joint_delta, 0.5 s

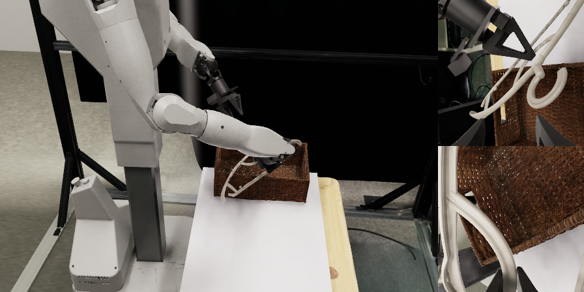R joints -21 -19 36 53 7 -46 79, 465 -90 212, -38 62 -69, 55 -44 -71, 10. L joints 1 37 -54 -114 -45 30 29, 381 -10 368, 55 -45 -70, -75 11 -65, 38. Torso joints -30. Base. Camera 392 -1547 1277, -4 82 -56, 100 5 0

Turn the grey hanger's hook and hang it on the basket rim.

R493508507479488494495490 L511500488499489499515501 B500500500
